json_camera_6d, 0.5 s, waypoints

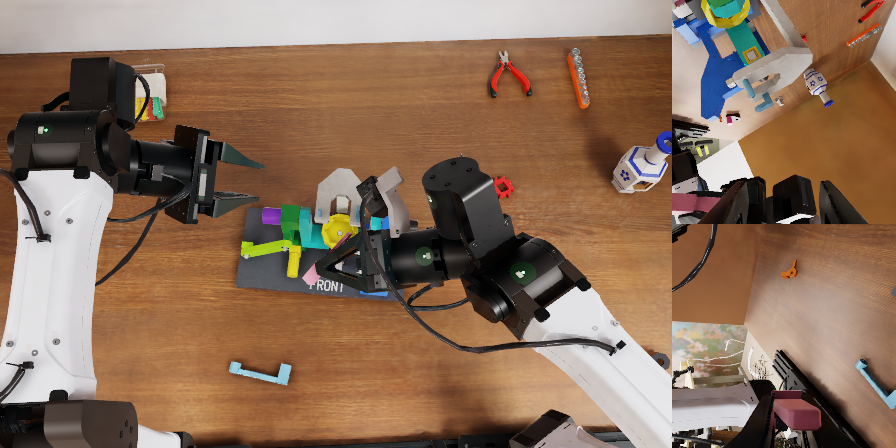R -8 51 659, -90 14 42, 43 5 90, 13. L -100 -51 667, 78 6 62, 17 -98 -13, 36. Camera 906, 1 -36 -93
{"right": {"position": [-0.008, 0.051, 0.659], "rotation": [-0.102, -0.989, 0.103, 0.429, 0.050, 0.902], "gripper": 0.013}, "left": {"position": [-0.100, -0.051, 0.667], "rotation": [-0.601, -0.211, 0.771, 0.175, -0.976, -0.131], "gripper": 0.036}}

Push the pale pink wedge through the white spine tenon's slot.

{"right": {"position": [-0.035, 0.061, 0.668], "rotation": [-0.007, -0.873, 0.488, 0.407, 0.444, 0.798], "gripper": 0.000}, "left": {"position": [-0.100, -0.050, 0.667], "rotation": [-0.608, -0.208, 0.766, 0.179, -0.976, -0.124], "gripper": 0.036}}
